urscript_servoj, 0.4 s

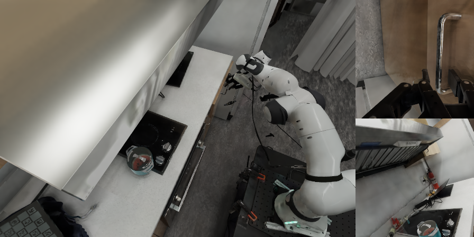R joints -51 72 -16 -51 50 124 5, 491 -656 81, 45 9 -89, 89 2 45, 33. Camera 410 357 1065, 24 -51 -83, -90 -43 0
servoj([-0.8961, 1.2617, -0.2758, -0.8914, 0.8723, 2.1578, 0.0855])
rq_move(160)

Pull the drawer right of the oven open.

servoj([-0.8944, 1.2518, -0.2760, -0.9076, 0.8732, 2.1569, 0.0815])
rq_move(172)
